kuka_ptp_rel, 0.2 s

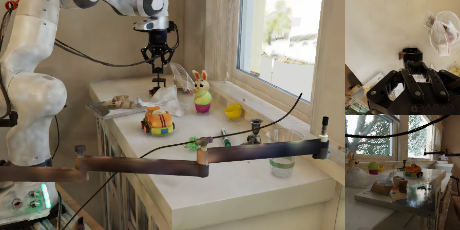R joints 30 24 -7 -87 3 112 155, 624 270 109, 0 -1 -100, 74 -67 0, 34. Camera -326 -1121 515, 56 76 -33, 81 -59 0

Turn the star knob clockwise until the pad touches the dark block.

PTP_REL {A1 0.07, A2 -0.07, A3 0.03, A4 -0.21, A5 -0.02, A6 0.12, A7 -0.42}
GRIP(74.1)
